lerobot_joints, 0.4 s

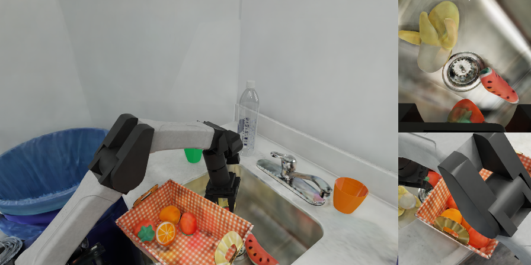R joints 10 144 122 -63 14 -31, 470 16 -13, 12 -22 -97, 63 -73 25, 39. Camera 188 -333 515, 45 75 -49, 85 -53 -4
{"j1.pos": 9.6, "j2.pos": 144.2, "j3.pos": 122.1, "j4.pos": -63.1, "j5.pos": 14.1, "j6.pos": -31.2, "grip.pos": 53}

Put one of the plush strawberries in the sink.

{"j1.pos": 5.8, "j2.pos": 148.3, "j3.pos": 119.5, "j4.pos": -57.3, "j5.pos": 14.6, "j6.pos": -28.3, "grip.pos": 43}
